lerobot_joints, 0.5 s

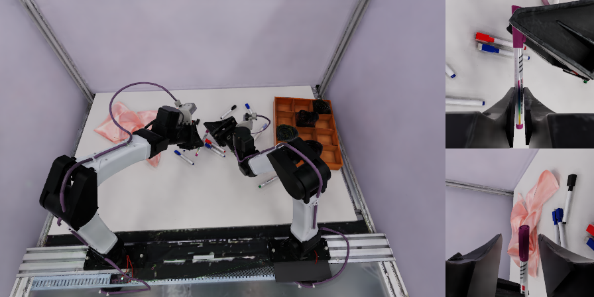R joints 30 111 48 57 2 72, 436 -17 138, 87 48 -11, 5 -31 -95, 45. L joints -31 99 68 -9 14 -20, 370 23 128, 51 -59 -63, -43 -81 41, 9. Camera -126 -48 864, 54 -2 -84, -4 -100 0
{"right_j1.pos": 29.8, "right_j2.pos": 111.1, "right_j3.pos": 48.1, "right_j4.pos": 56.5, "right_j5.pos": 1.8, "right_j6.pos": 72.3, "right_grip.pos": 52, "left_j1.pos": -30.9, "left_j2.pos": 98.8, "left_j3.pos": 68.0, "left_j4.pos": -9.2, "left_j5.pos": 14.1, "left_j6.pos": -19.5, "left_grip.pos": 11}

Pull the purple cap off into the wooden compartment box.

{"right_j1.pos": 29.9, "right_j2.pos": 110.9, "right_j3.pos": 47.5, "right_j4.pos": 56.6, "right_j5.pos": 2.1, "right_j6.pos": 71.9, "right_grip.pos": 0, "left_j1.pos": -30.9, "left_j2.pos": 98.8, "left_j3.pos": 68.0, "left_j4.pos": -9.1, "left_j5.pos": 14.0, "left_j6.pos": -19.5, "left_grip.pos": 0}
